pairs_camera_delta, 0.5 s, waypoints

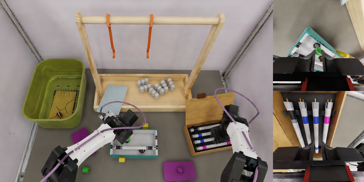R 403 245 998, 22 46 86, 18 85 -50, 25. L -55 233 981, -4 25 97, 70 -68 20, 24. Camera 1050, 1 -50 -86

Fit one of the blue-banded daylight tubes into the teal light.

R: position x=+6 y=-5 z=+10 rotation rx=-1.8 ry=+1.6 rz=-1.0 grip=-1 | L: position x=+0 y=+6 z=+11 rotation rx=-1.4 ry=-1.1 rz=+1.2 grip=-23
